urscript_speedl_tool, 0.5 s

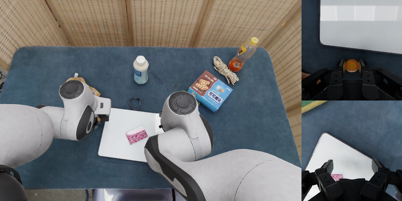R 97 757 165, 2 100 -1, 42 -1 -91, 78. L -217 833 238, 0 100 1, 0 1 -100, 27. Camera 852, 3 93 37, 100 -3 0

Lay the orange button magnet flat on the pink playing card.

speedl(in_tool([0.099, 0.052, -0.014, 0.00, 0.00, 0.00]), a=5) # right
rq_move(22) # right
speedl(in_tool([0.005, 0.002, -0.026, 0.00, 0.00, 0.00]), a=5) # left
rq_move(255) # left
